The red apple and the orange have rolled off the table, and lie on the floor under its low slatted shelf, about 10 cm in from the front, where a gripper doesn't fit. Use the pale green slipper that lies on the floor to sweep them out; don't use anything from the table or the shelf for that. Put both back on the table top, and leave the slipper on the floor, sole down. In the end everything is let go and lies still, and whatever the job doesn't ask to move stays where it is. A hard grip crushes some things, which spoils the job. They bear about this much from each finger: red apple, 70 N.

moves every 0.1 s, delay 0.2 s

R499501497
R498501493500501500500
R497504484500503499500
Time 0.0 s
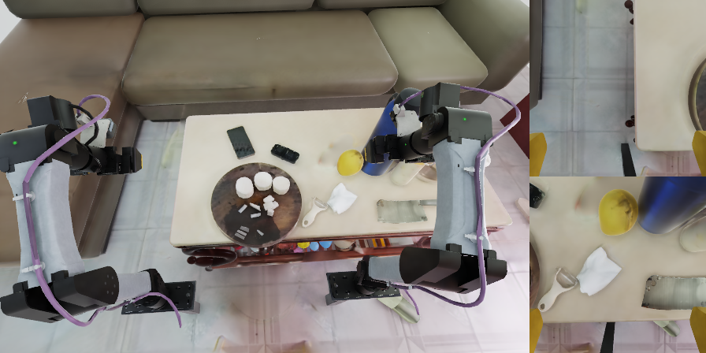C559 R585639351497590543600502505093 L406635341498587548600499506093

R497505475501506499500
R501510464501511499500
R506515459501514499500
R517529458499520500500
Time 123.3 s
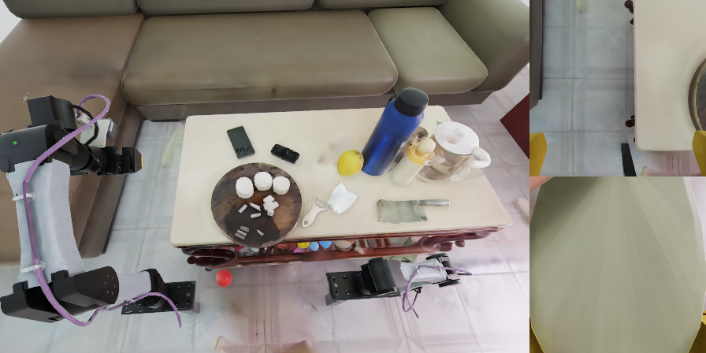C559 R657813313549568554574500432079 L406635341498587548600499506093

R518499500501504499490
R516498499500504498490
R515497499500504497490
R516497499500504497490
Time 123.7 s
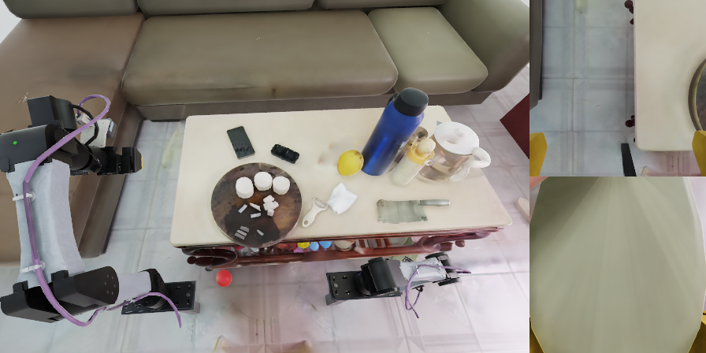C559 R659815315547569555574502433079 L406635341498587548600499506093

R516496499500504497490
R516496499500504497490
R515496498500504497490
R514496497500503496490
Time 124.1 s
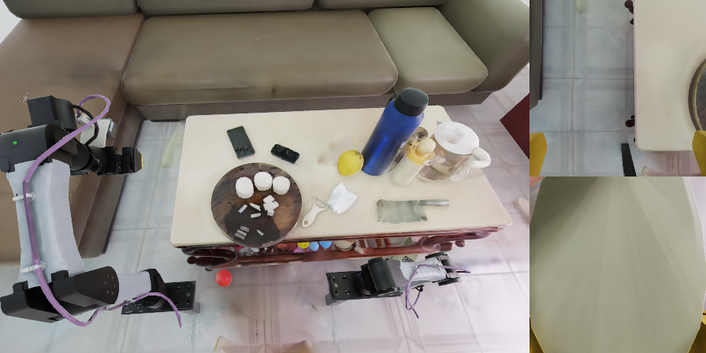C559 R659815315547569555574503432079 L406635341498587548600499506093

R512496498500503496490
R510496497499503497490
R509496497499503497490
R509496496499502497490
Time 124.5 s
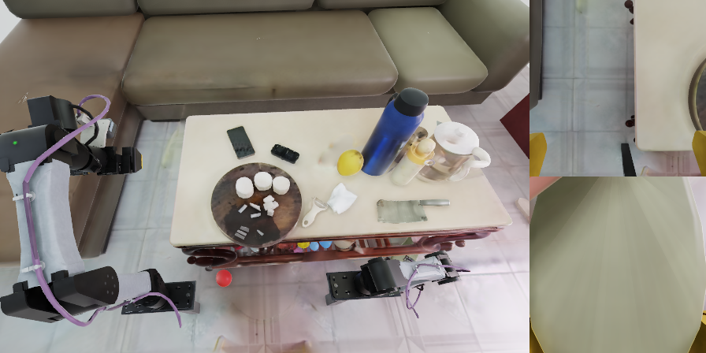C559 R660815316547569555574504432079 L406635341498587548600499506093

R509497496499502497490
R509497496499502497490
R509497496499502497490
R508497496499502497490
R508497497499502497490
R508497497499502497490
R508497497499502497490
R508497497499502497490
R508497497499502497490
R507497497499502497490
R507497497499502497490
R507497497499502497490
R507497497499502497490
R507497497499502497490
R507497497499502497490
R507497497499502497490
R504498497499501498490
R502498497
R500500497498500499490
R499501497497499500490
R498503497496499502490
R496504497495499503490
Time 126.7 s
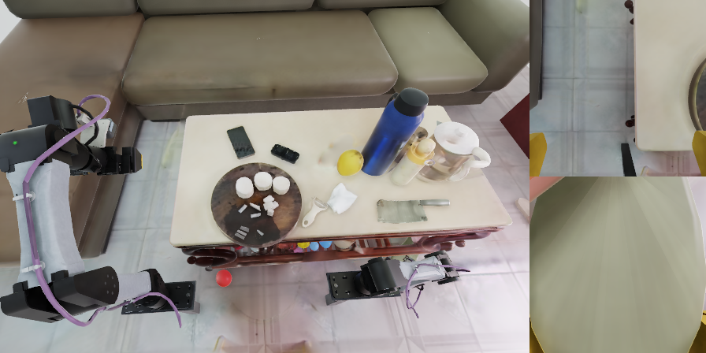C559 R660815316547569555574504432079 L406635341498587548600499506093

R495505497495499505490
R493506497494498506490
R492505497495497507490
R491505498495495508490
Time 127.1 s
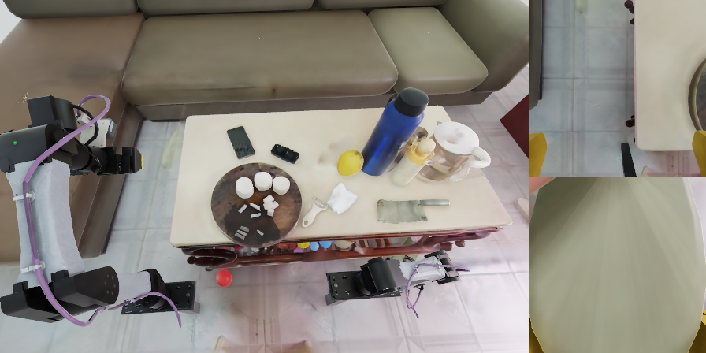C559 R661815316548569554574500433079 L406635341498587548600499506093

R489505499496494509490
R487504500496493510490
R485504500496492511490
R483504501497491511490
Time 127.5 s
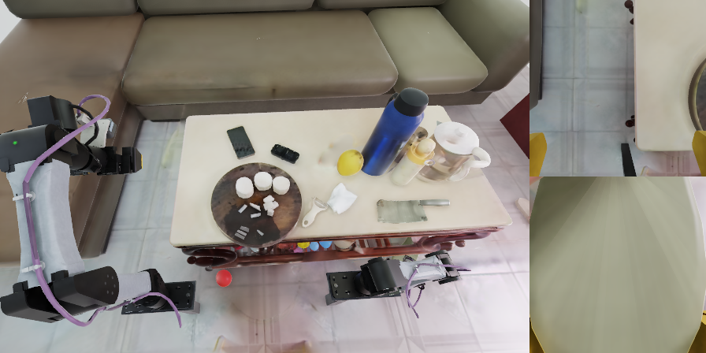C559 R661815315547571552576497435079 L406635341498587548600499506093

R480504501497490512490
R477504501497490512490
R474503502497489513490
R471503503497489514490
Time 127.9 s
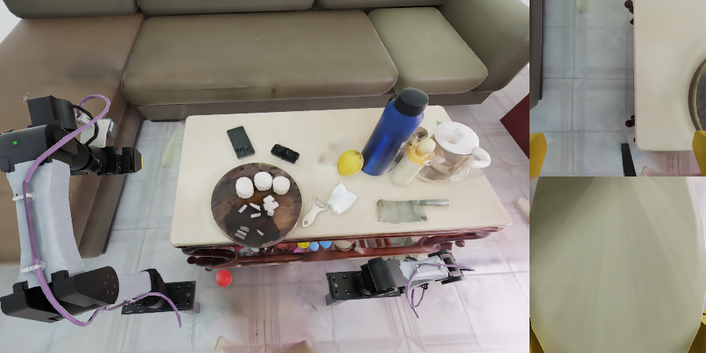C559 R663815314545573551578495438079 L406635341498587548600499506093

R467503503497488515490
R464503504497487515490
R460504505497486515490
R456505506498485516490
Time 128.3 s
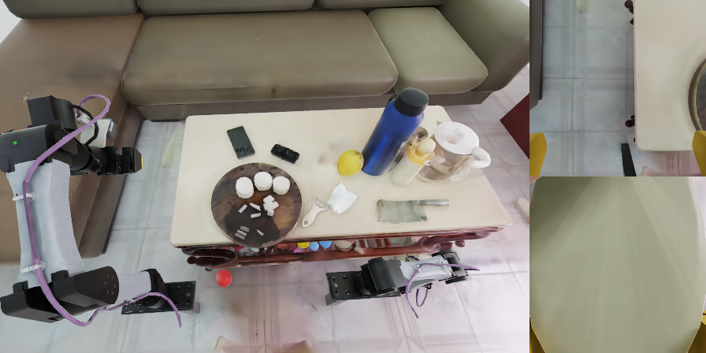C559 R664814313542576549581492442079 L406635341498587548600499506093

R453505507500483515490
R449506509503481515490
R446506510504478515490
R443506512505477516490
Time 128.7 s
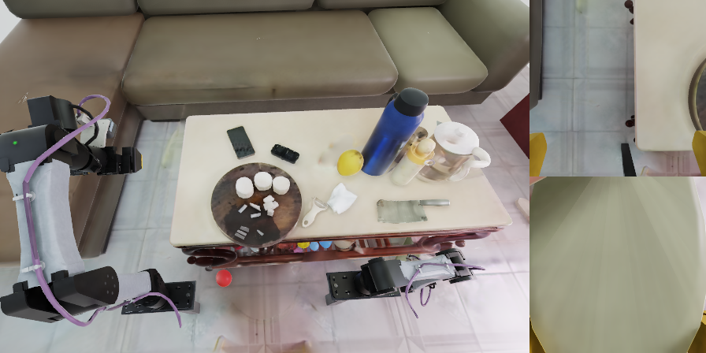C559 R665812312541579546583488446079 L406635341498587548600499506093

R438505516507475517490
R434505519508473518490
R429506521510472520490
R426505524511472520490
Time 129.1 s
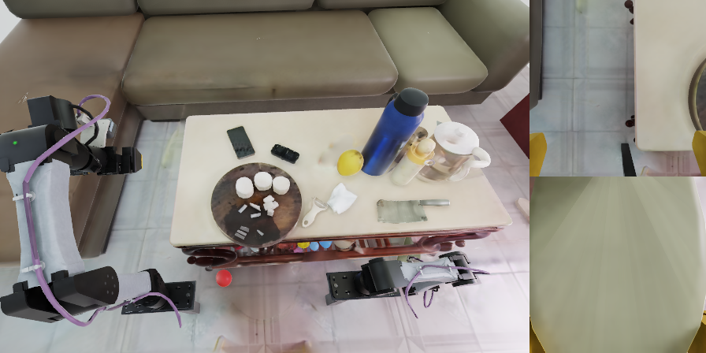C559 R666812309540580545587482454079 L406635341498587548600499506093

R428504527513474520490
R432502528514477520490
R436500529514480519490
R439499528514482519490
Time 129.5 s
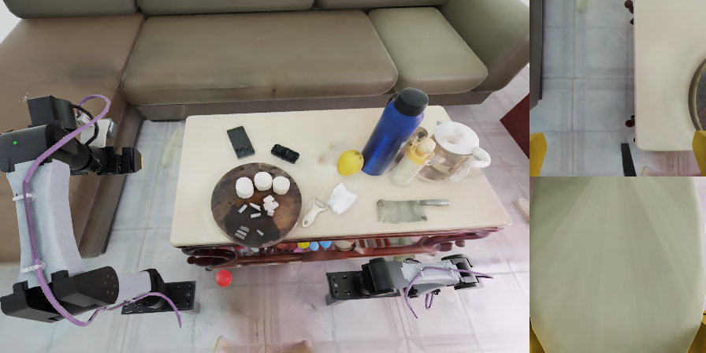C559 R663813307533582546592483464079 L406635341498587548600499506093

R441499528514484519490
R441499528514485519490
R441499528515485519490
R441499528515485519490
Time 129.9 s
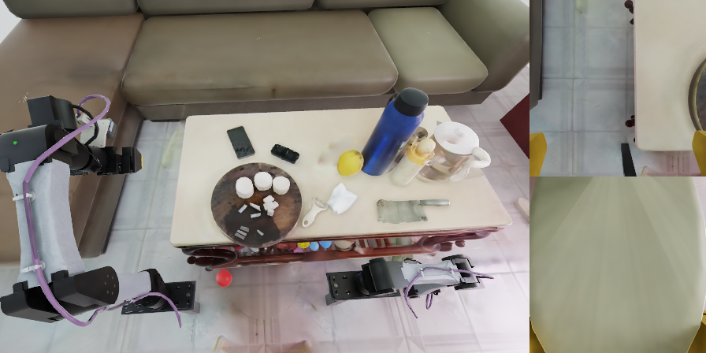C559 R662813307532582547593483468079 L406635341498587548600499506093

R445499526514487518490
R451499523513489517490
R460498520512492515490
R470498518511494513490
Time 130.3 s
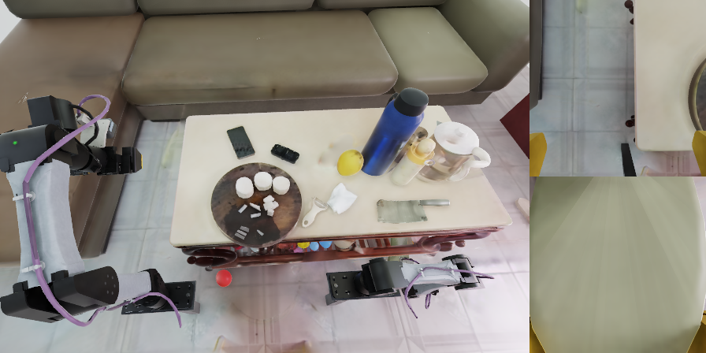C559 R657813309525582551595487473079 L406635341498587548600499506093

R477497515509496510490
R482497511507498508490
R488498507506499506490
R493498504504500504490
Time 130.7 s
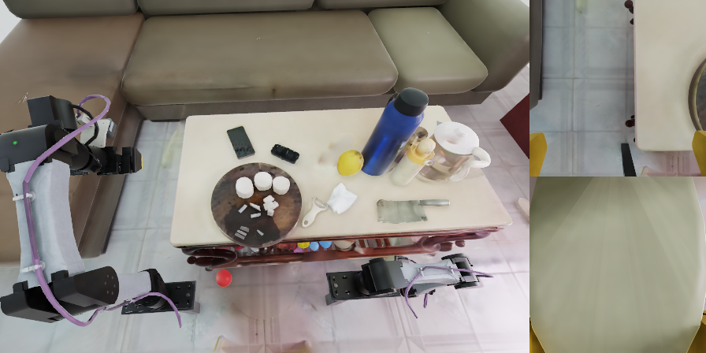C559 R651813312516581556597496478079 L406635341498587548600499506093

R497499502502500502490
hold
hold
hold
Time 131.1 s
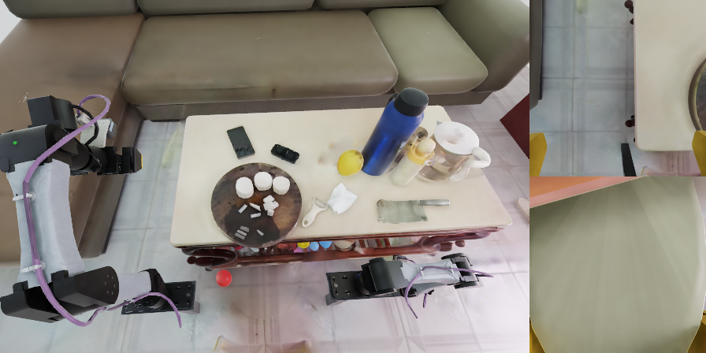C559 R648813313512579560598501479079 L406635341498587548600499506093

hold
R502500499
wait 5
R502500499500501500490
R503501500501502499490
R504501500503505499490
R504502501505508499490
R506502501508511497490
R506503502510514496490
R505506501510517496490
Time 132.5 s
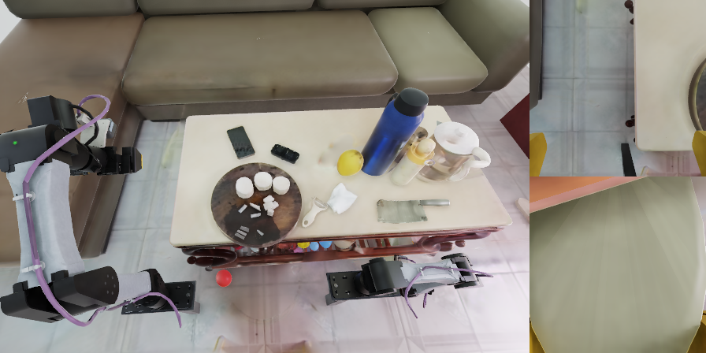C559 R649812314514578560597502475079 L406635341498587548600499506093

R502509501510518497490
R503509501508518497490
R509506501507518496490
R512504501505518495490
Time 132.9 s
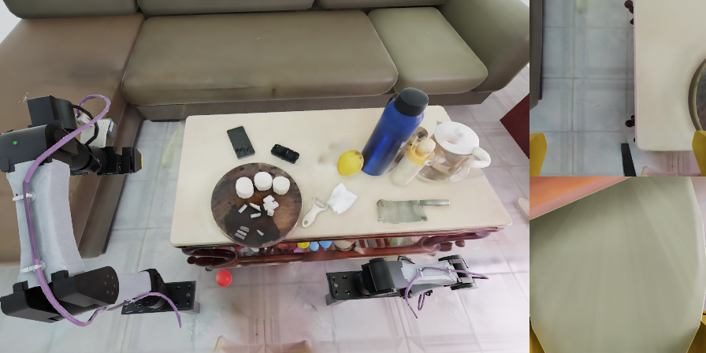C559 R652812314525574563592502461079 L406635341498587548600499506093

R514504501503519494490
R511505501502518495490
R509505500501517495490
R508505498500516495490
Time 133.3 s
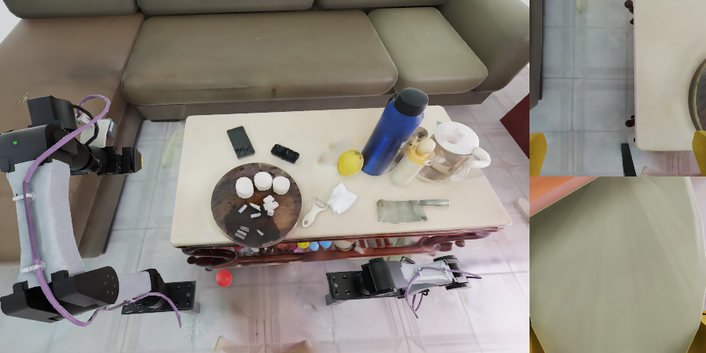C559 R656813315536570562584504446079 L406635341498587548600499506093

R508505496500515495490
R506505496499513495490
R504505496499511495490
R502505496498508495490
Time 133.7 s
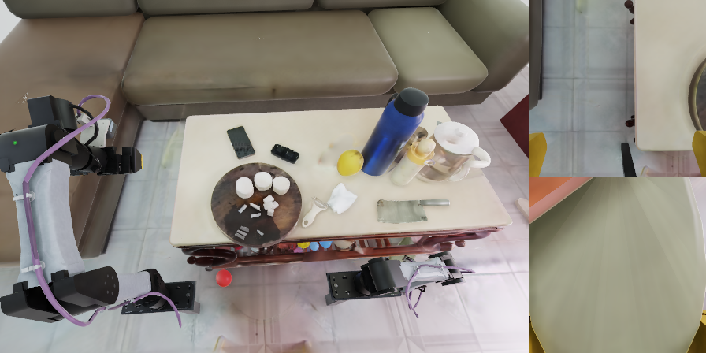C559 R658813316542570558578505437079 L406635341498587548600499506093

R500505495498506495490
R498505495497504496490
R497505494496503497490
R496506494495503497490
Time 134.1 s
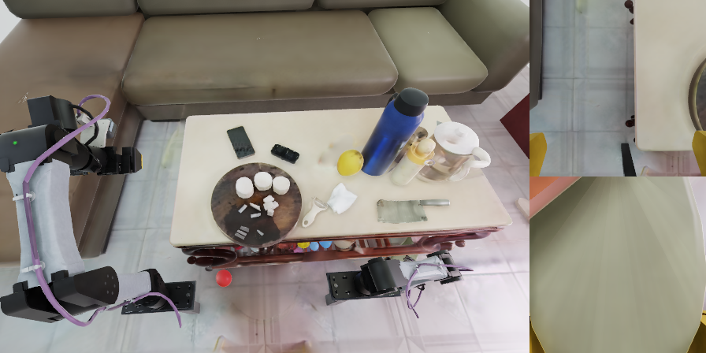C559 R659814316545570555574506432079 L406635341498587548600499506093

R495507494495502498490
R494507494494502500490
R493508494493502501490
R494508493492502501490
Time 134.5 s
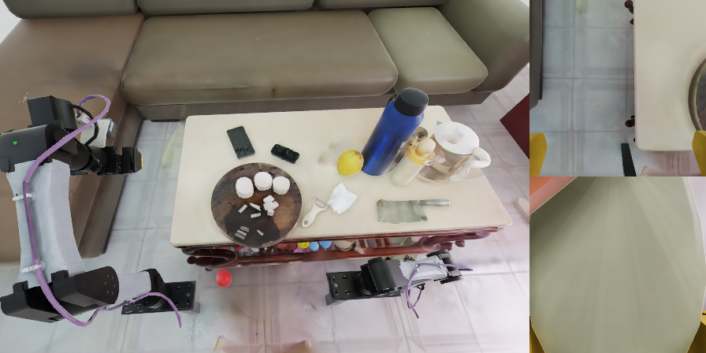C559 R659814316545571554573505432079 L406635341498587548600499506093

R496508493492501502490
R496507493492501503490
R496507493492501503490
R495507493492501502490
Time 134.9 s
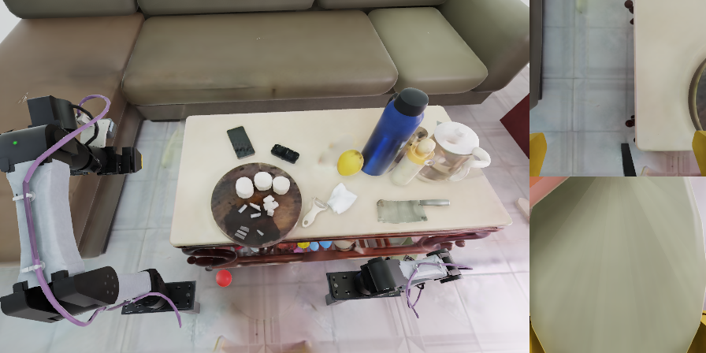C559 R659814316545572553573504432079 L406635341498587548600499506093

R495507493493502502490
R495507493493502501490
R495507493494502501490
R496506494495502501490
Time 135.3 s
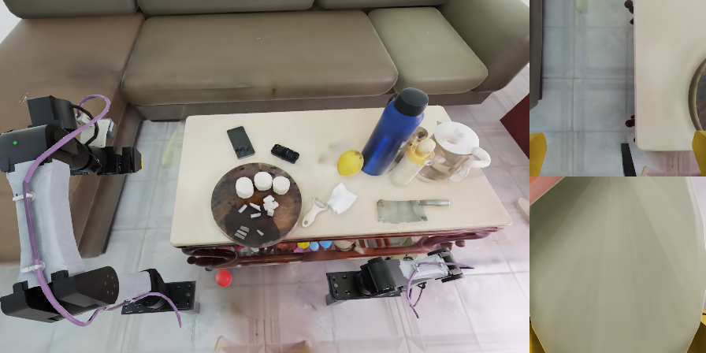C559 R659814316544573552573504432078 L406635341498587548600499506093

R496506494496502501490
R496505495497501501490
R496504496
R496503497
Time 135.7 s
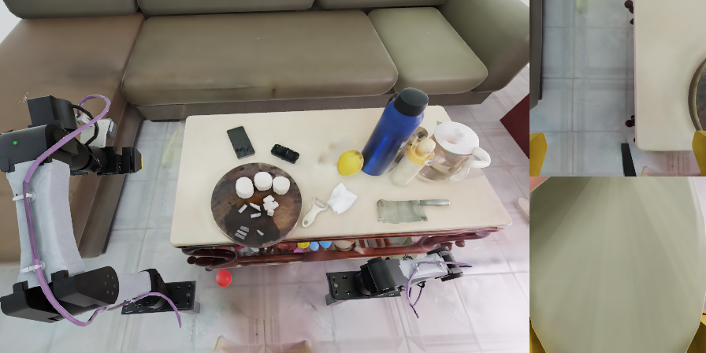C559 R659815315544575549573502432078 L406635341498587548600499506093

R496503498
R497502499
R498502499
hold
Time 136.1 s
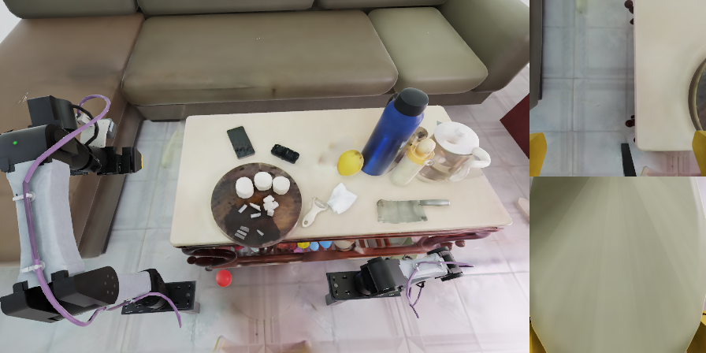C559 R659815315544576548573500432078 L406635341498587548600499506093

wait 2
R498500500500499501490
R498500500
R497500500499498502490
R496500501498497502490
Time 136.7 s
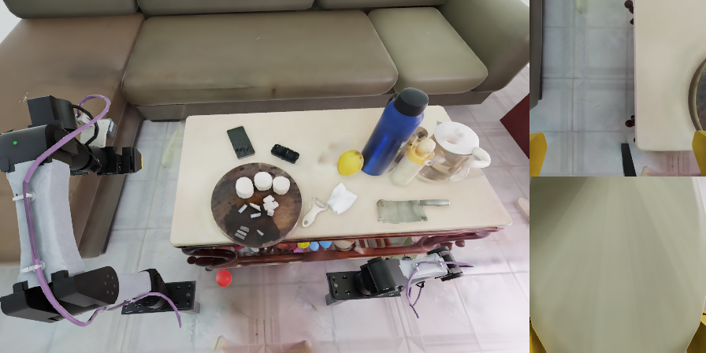C559 R658816314543577547573501432078 L406635341498587548600499506093

R495500501498495502490
R496499501498494502490
R496498501498494502490
R497497503498493502490
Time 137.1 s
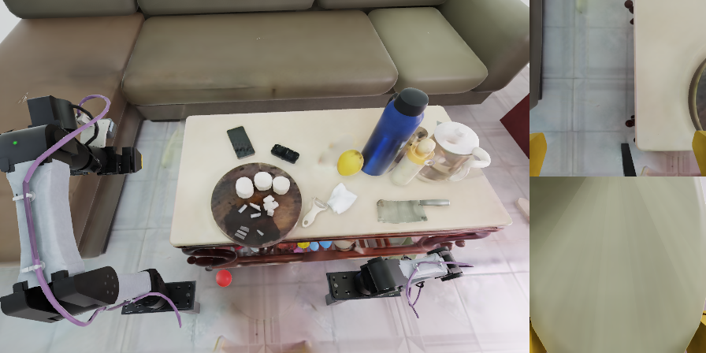C559 R657816314543578546573500432078 L406635341498587548600499506093

R498495504499492502490
R501494504499492502490
R504492505500493501490
R506491506500493500490
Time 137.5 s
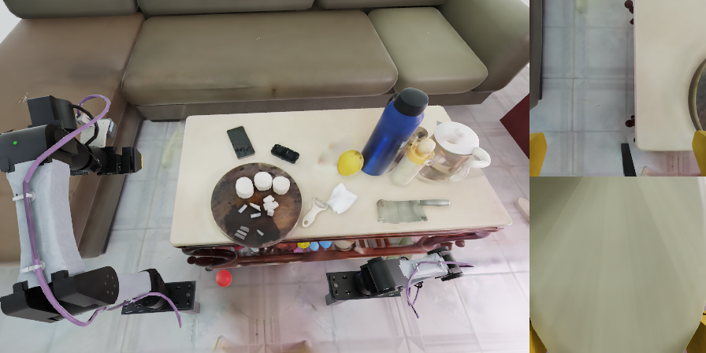C559 R653818313537581545576501436078 L406635341498587548600499506093

R506491506501493499490
R505491505501493499490
R506491505501494499490
R506491506502495499490
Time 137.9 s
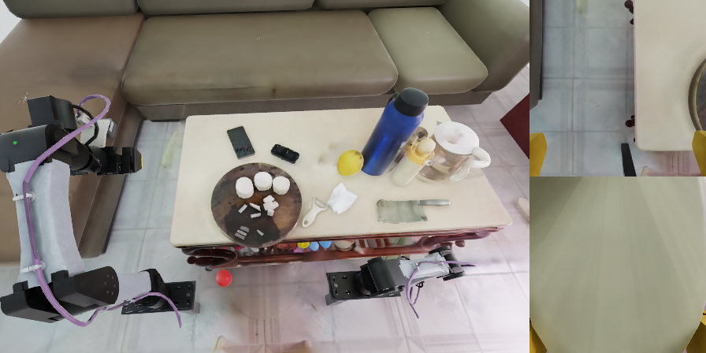C559 R653818313534583545578501438078 L406635341498587548600499506093

R506492506503496499490
R506492506503496499490
R506492506503497499490
R506493505503497499490
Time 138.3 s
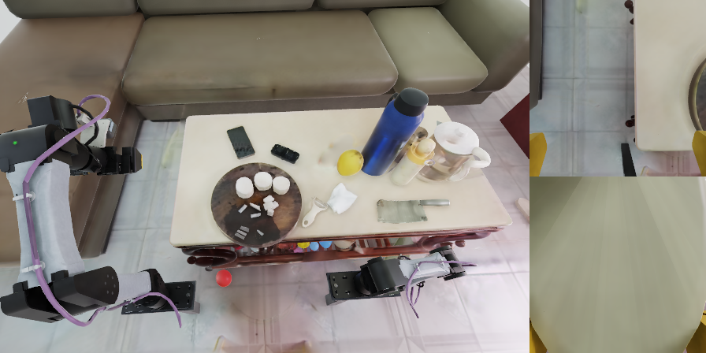C559 R653818313533583545580500440078 L406635341498587548600499506093

R507494504502498498490
R507495503502499498490
R507496502
R506497501
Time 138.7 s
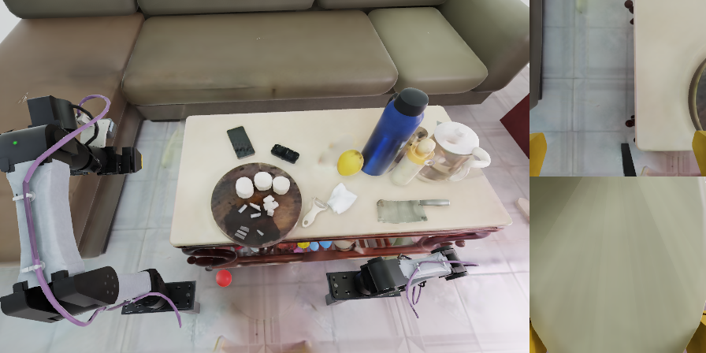C559 R652817314531583547582502442078 L406635341498587548600499506093

R505498501
R505498500
R505498501
R504498501
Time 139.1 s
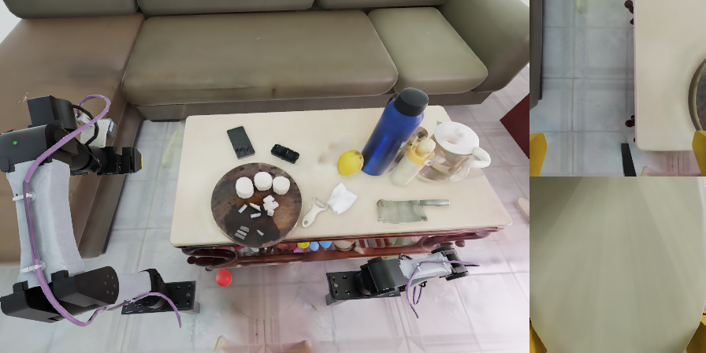C559 R653816314531583547582502443078 L406635341498587548600499506093

R504499500
R502499500
hold
hold
R502499500
R502499500
R502499500
R502499500
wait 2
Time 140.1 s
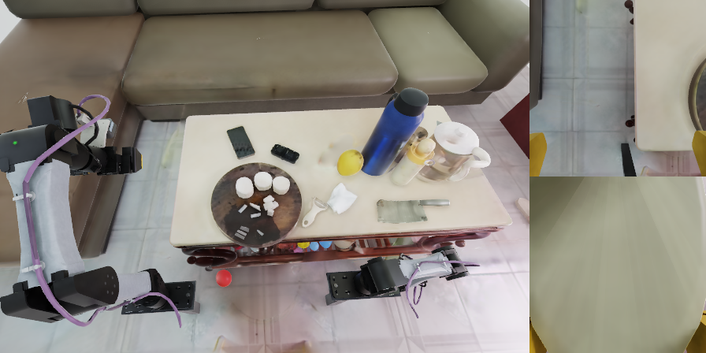C559 R653816314531582548582502443078 L406635341498587548600499506093

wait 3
R501499500501500499490
R501498500502500498490
R501494499504501497490
R500492499505501496490
